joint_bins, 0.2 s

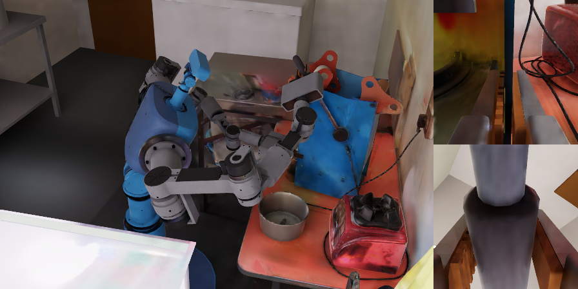R joints 45 66 -70 26 -26 -133, 593 12 530, 27 92 28, -73 39 -56, 22. L joints 4 68 -88 40 35 -105, 626 26 158, 82 -56 -9, -57 -82 0, 3. Base. Camera 96 -1430 1245, 11 82 -56, 99 -14 0

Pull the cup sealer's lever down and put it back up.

129 134 157 134 115 164 0 128 128 128 128 128 128 0 128 128 128
